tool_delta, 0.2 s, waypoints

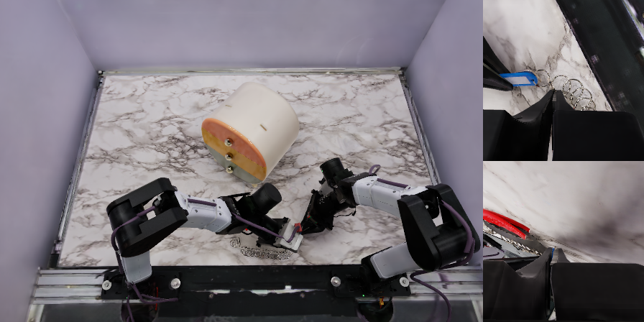R 167 947 312, -53 85 -7, 79 46 -41, 3. L 124 940 263, 76 57 -32, -44 9 -89, 4. Camera 965, 0 87 49, 100 0 0

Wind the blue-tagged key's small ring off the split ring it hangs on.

R504501502496501501497 L499496502501498500498
